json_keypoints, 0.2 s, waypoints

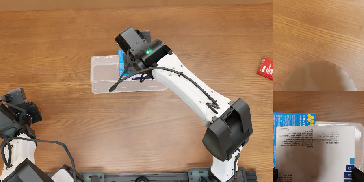R 389 1 176, 43 2 -90, 6 -100 1, 75. L 276 426 81, 69 22 -69, 31 -95 0, 28. Camera 30 31 907, 33 -1 -94, -3 -100 0
{"right": {"points": [338.1, -1.4, 284.7, 386.5, 48.3, 175.8, 392.1, -46.5, 176.5]}, "left": {"points": [193.5, 399.0, 163.5, 283.9, 403.1, 81.1, 269.0, 448.7, 81.0]}}

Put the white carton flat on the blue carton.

{"right": {"points": [354.8, 34.9, 290.5, 407.6, 81.5, 182.7, 409.8, -11.5, 183.7]}, "left": {"points": [193.5, 399.0, 163.3, 283.4, 404.5, 80.9, 269.5, 447.2, 80.8]}}
